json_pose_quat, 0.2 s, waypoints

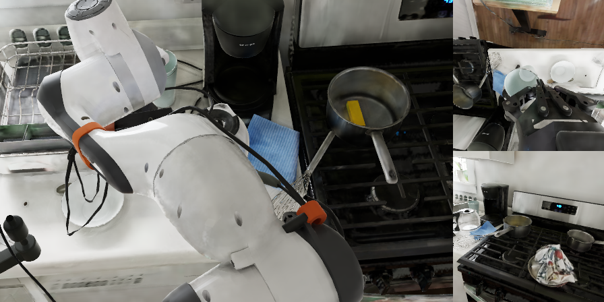R 437 235 281, 1 -13 -99, -16 98 -13, 4. Camera -202 42 1183, 58 4 -82, 7 -100 0
{"arm": {"position": [0.437, 0.235, 0.281], "rotation": [0.001, -0.079, 0.995, -0.064], "gripper": 0.004}}

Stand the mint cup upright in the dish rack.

{"arm": {"position": [0.439, 0.237, 0.281], "rotation": [0.005, -0.085, 0.994, -0.064], "gripper": 0.000}}
